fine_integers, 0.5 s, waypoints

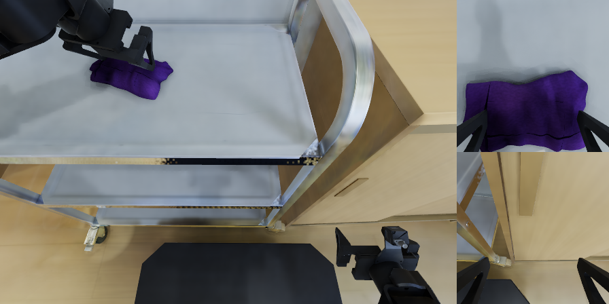R 299 -279 -213, 83 -8 -55, 0 -99 14, 99. L 579 230 38, 36 -10 -93, -28 -96 -1, 100. Base. Camera 219 27 289, 51 1 -86, 1 -100 0
29929,-27924,-21274,26602,928,14267,9912,57906,22958,3758,30082,-4330,5871,10000,0,0,0

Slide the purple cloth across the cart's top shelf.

29924,-27899,-21281,26616,931,14251,9900,55350,22547,14373,29860,-4424,6440,9946,-1,0,-3
